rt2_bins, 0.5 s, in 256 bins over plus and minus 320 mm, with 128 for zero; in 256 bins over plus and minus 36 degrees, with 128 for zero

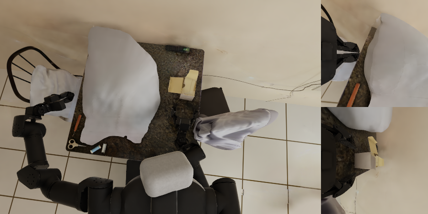R 479 -133 51, 94 -17 -31, -18 -98 0, 92. L 521 527 71, 57 -39 -72, -82 -22 -53, 0. Camera 131 11 1278, 26 0 -97, 1 -100 0

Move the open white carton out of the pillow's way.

0 147 125 126 128 128 128 0 128 128 128 128 128 128 255
